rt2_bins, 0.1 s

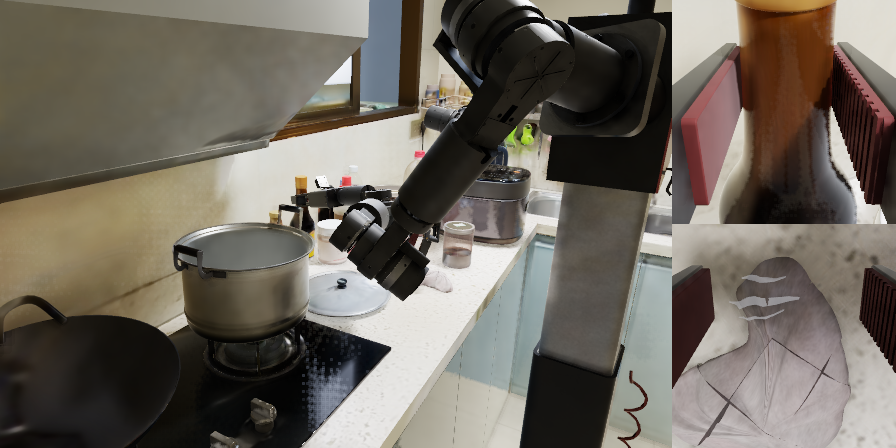R 359 -39 43, 19 26 -95, 78 -62 -1, 60. L 671 46 171, 91 -34 -25, -35 -94 0, 34. Camera -176 1043 529, 56 -77 -31, -81 -59 0

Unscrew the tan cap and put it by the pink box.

0 128 128 128 128 128 128 70 125 131 130 128 129 126 255
